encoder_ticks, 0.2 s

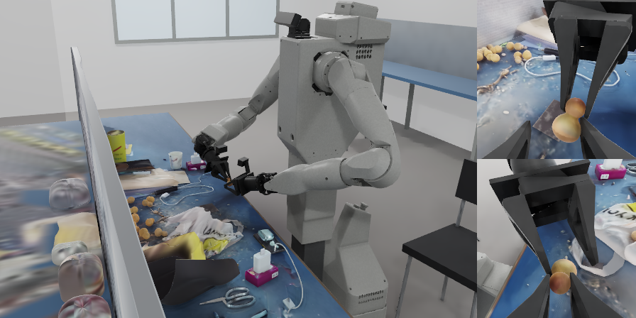R joints -21 -39 48 104 -17 -13 65, 404 19 147, -25 85 -46, 96 27 -2, 17. L joints 19 62 -69 -119 41 -7 -6, 406 52 137, 56 -79 -26, -82 -57 -2, 43. Camera 991 1684 879, -33 -88 -34, -93 36 0
1810,1603,2589,3230,1860,1902,2783,17,2260,2757,1264,694,2511,1971,1975,43

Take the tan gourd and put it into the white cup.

1811,1585,2576,3235,1855,1904,2788,14,2251,2777,1264,683,2516,1957,1984,49
